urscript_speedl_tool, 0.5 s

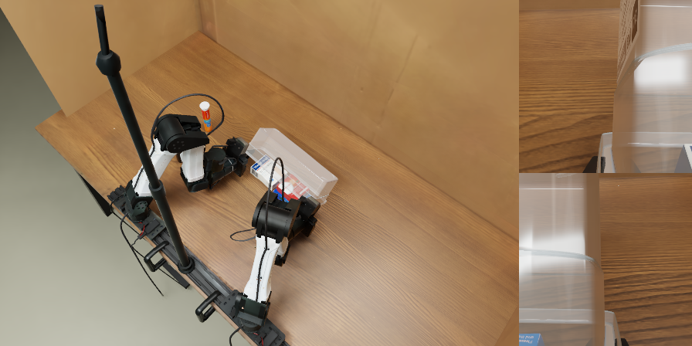R 179 1251 657, 68 24 69, 71 0 -70, 8. L -36 1247 876, 70 23 68, 70 1 -72, 8. Camera 1302, 0 85 53, 100 0 0

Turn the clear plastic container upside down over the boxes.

speedl(in_tool([0.001, 0.000, 0.001, 0.00, 0.00, 0.00]), a=5) # right
rq_move(255) # right
speedl(in_tool([0.002, -0.001, -0.001, 0.00, 0.00, 0.00]), a=5) # left
rq_move(255) # left
